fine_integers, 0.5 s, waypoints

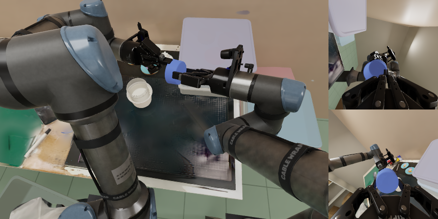R 455 27 298, 37 89 -27, 67 -46 -58, 72. L 477 66 322, -38 -91 19, 19 13 97, 4. Camera 80 5 774, 45 10 -89, 12 -99 -5
45493,2665,29829,-18827,-5069,-8946,7205,47682,6645,32238,13800,-1863,-4367,405

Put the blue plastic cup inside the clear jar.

45485,2644,29814,-18830,-5066,-8944,8760,47675,6602,32249,13804,-1839,-4365,0
